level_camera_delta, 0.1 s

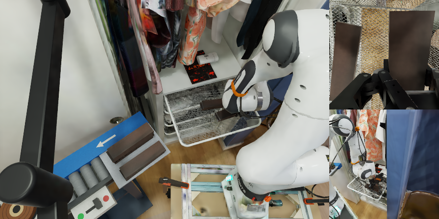R 364 1015 508, 4 100 -3, 35 -4 -94, 46. Camera 968, 0 89 45, 100 0 0

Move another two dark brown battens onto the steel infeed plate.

R475438479494499493460
